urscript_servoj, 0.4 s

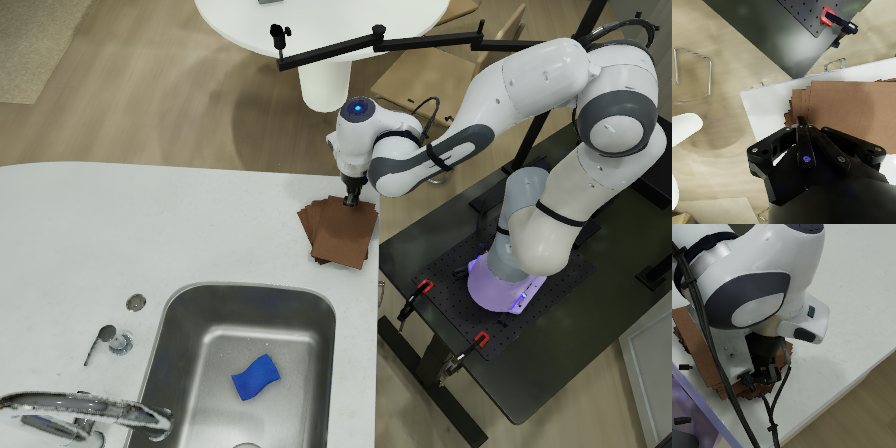R joints -41 -18 -16 -151 -13 134 4, 212 -353 45, -6 -5 -100, 79 61 -8, 0. Camera 681 196 1039, -33 -44 -84, -81 59 1
servoj([-0.7168, -0.3172, -0.2846, -2.6289, -0.2324, 2.3448, 0.0725])
rq_move(255)

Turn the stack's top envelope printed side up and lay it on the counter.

servoj([-0.6510, -0.3463, -0.2097, -2.6379, -0.1896, 2.3072, 0.1859])
